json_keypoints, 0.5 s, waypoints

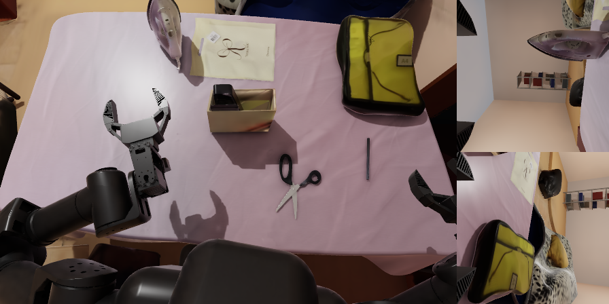R 372 -439 216, 88 37 -28, 39 -92 -1, 94. L 450 284 274, 91 41 -4, -41 91 -1, 94. Camera 149 22 852, 29 3 -96, 11 -99 0
{"right": {"points": [265.6, -484.3, 250.3, 349.5, -386.7, 217.0, 393.7, -492.1, 215.6]}, "left": {"points": [340.1, 235.0, 278.2, 426.2, 336.1, 273.0, 472.9, 231.7, 274.3]}}

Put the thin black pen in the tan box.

{"right": {"points": [297.4, -471.4, 249.6, 389.1, -382.4, 213.1, 424.6, -491.1, 216.4]}, "left": {"points": [338.5, 238.7, 278.6, 424.0, 340.4, 273.6, 471.4, 236.3, 274.5]}}
